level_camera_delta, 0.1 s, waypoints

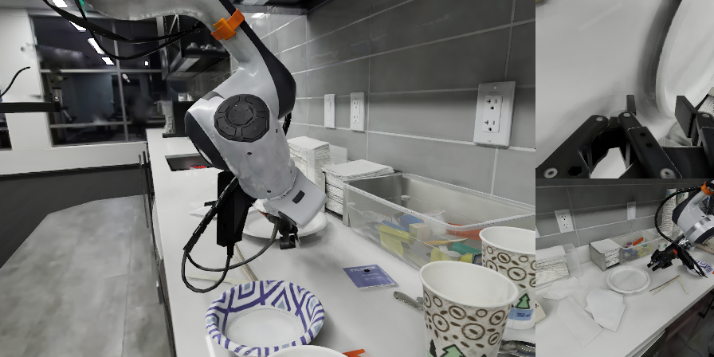R 42 259 651, 22 71 67, -3 -68 73, 43. Camera 302, -1 22 98, 100 4 0

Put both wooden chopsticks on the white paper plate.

R474482489485535521501
